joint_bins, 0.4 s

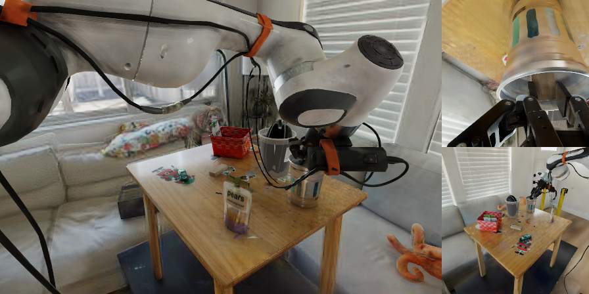R joints -34 22 11 -87 37 118 -83, 710 -178 120, 41 46 -79, -72 69 2, 26. Camera 142 -454 402, 64 67 -38, 72 -70 -2

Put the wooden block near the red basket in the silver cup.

128 128 128 127 128 129 127 115
